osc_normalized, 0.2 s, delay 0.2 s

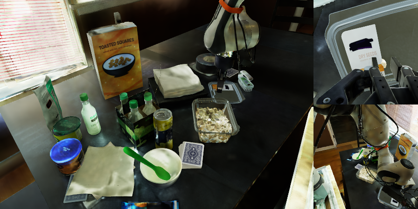R 450 -288 15, 0 0 -100, -30 95 0, 26. Camera 206 496 533, 49 -63 -60, -81 -58 -5

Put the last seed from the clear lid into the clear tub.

[0.002, -0.001, 0.004, -0.002, -0.004, 0.000, 0.57]
